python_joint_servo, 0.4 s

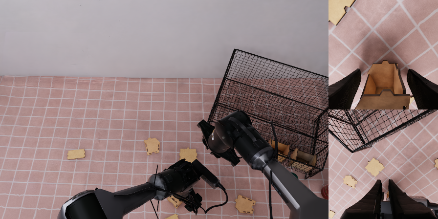R joints 27 95 -76 -2 65 78, 312 -134 154, 13 7 -99, -75 -65 -15, 12. L joints -58 120 -82 -2 54 -13, 214 -45 18, 1 0 -100, -71 -71 -1, 76. Camera 18 8 939, 47 0 -88, 0 -100 1
right.servo_j([0.471, 1.665, -1.318, -0.031, 1.135, 1.367])
right.gripper.move(0.012)
left.servo_j([-1.021, 2.094, -1.434, -0.029, 0.945, -0.219])
left.gripper.move(0.076)

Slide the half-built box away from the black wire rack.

right.gripper.move(0.011)
left.servo_j([-1.017, 2.106, -1.415, -0.041, 0.921, -0.222])
